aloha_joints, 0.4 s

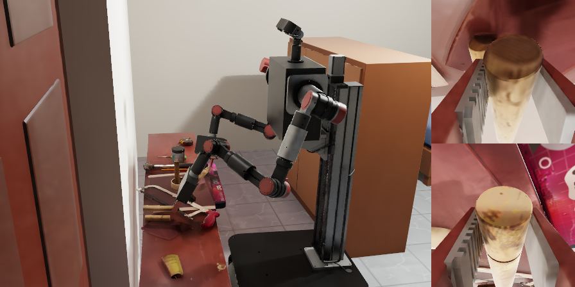R joints 108 -114 -72 -97 -1 101 104, 362 -149 52, 21 41 -89, -89 46 0, 22. L joints -113 -78 143 -100 -6 84 134, 519 248 67, 46 -7 -89, 14 99 0, 23. Camera 514 1775 889, -9 -93 -34, -99 10 0
[-1.980, -1.354, 2.488, -1.740, -0.113, 1.470, 2.347, 0.33, 1.892, -1.984, -1.249, -1.685, -0.011, 1.766, 1.811, 0.32]

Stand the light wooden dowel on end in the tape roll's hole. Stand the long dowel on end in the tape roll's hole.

[-1.989, -1.354, 2.487, -1.752, -0.120, 1.486, 2.347, 0.19, 1.897, -1.986, -1.250, -1.695, -0.013, 1.779, 1.813, 0.17]
